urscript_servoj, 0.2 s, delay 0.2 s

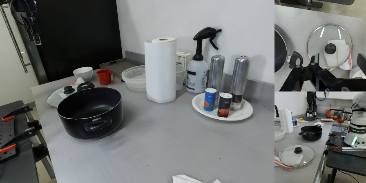R joints 11 -33 9 -156 14 123 4, 325 147 324, -4 14 -99, -11 98 14, 72. Camera 262 -668 396, 50 74 -44, 80 -59 -9
servoj([0.1928, -0.5776, 0.1532, -2.7229, 0.2361, 2.1466, 0.0779])
rq_move(47)

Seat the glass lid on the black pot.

servoj([0.1687, -0.1021, 0.2890, -2.7200, 0.1707, 2.6751, 0.2690])
